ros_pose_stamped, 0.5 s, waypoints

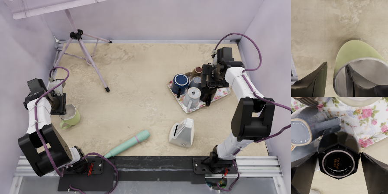R 373 -316 106, 42 -3 -91, -9 -100 -1, 72. L 239 417 81, 41 1 -91, -1 -100 -2, 27. Camera -152 18 966, 47 -1 -88, 0 -100 0
right_pose: {position: {x: 0.3731, y: -0.3163, z: 0.1064}, orientation: {x: 0.976, y: -0.043, z: 0.213, w: 0.006}}
right_gripper: {position: 0.0724}
left_pose: {position: {x: 0.2394, y: 0.4167, z: 0.0811}, orientation: {x: -0.978, y: 0.007, z: -0.209, w: 0.008}}
left_gripper: {position: 0.0268}

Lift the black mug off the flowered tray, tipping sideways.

right_pose: {position: {x: 0.3508, y: -0.3150, z: 0.1122}, orientation: {x: 0.985, y: -0.046, z: 0.168, w: 0.009}}
right_gripper: {position: 0.0315}
left_pose: {position: {x: 0.2394, y: 0.4169, z: 0.0918}, orientation: {x: -0.978, y: 0.010, z: -0.210, w: 0.007}}
left_gripper: {position: 0.0276}
